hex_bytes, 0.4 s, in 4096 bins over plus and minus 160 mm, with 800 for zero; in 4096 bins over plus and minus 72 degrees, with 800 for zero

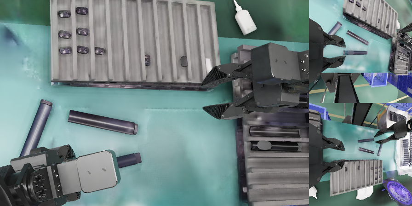R 336 624 146, -37 93 -2, -6 -1 100, 36. L 115 714 12, 49 86 13, 23 1 -97, 34. Camera 748, 34 92 19, 94 -35 0

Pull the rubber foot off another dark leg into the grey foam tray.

8008008008008008009D37CE83B8867F97ED7FB9FC
